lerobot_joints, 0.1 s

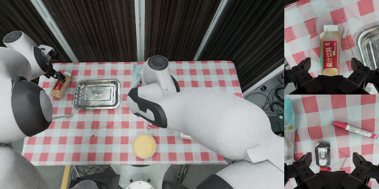R joints 20 20 9 -126 2 147 71, 489 32 96, -1 7 -100, -100 -2 1, 84. L joints 7 28 22 -115 -16 140 5, 529 544 89, 0 0 -100, -18 -98 0, 85. Camera 182 8 884, 38 7 -92, 15 -99 -1
{"right_j1.pos": 20.4, "right_j2.pos": 19.7, "right_j3.pos": 8.5, "right_j4.pos": -125.8, "right_j5.pos": 1.7, "right_j6.pos": 147.0, "right_j7.pos": 71.0, "right_grip.pos": 99, "left_j1.pos": 7.0, "left_j2.pos": 28.4, "left_j3.pos": 22.4, "left_j4.pos": -114.8, "left_j5.pos": -16.2, "left_j6.pos": 140.3, "left_j7.pos": 5.0, "left_grip.pos": 100}

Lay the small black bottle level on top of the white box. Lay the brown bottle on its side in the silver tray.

{"right_j1.pos": 25.9, "right_j2.pos": 26.9, "right_j3.pos": 5.8, "right_j4.pos": -115.0, "right_j5.pos": -4.1, "right_j6.pos": 141.7, "right_j7.pos": 78.9, "right_grip.pos": 99, "left_j1.pos": 7.0, "left_j2.pos": 28.4, "left_j3.pos": 22.4, "left_j4.pos": -114.8, "left_j5.pos": -16.2, "left_j6.pos": 140.3, "left_j7.pos": 5.0, "left_grip.pos": 100}
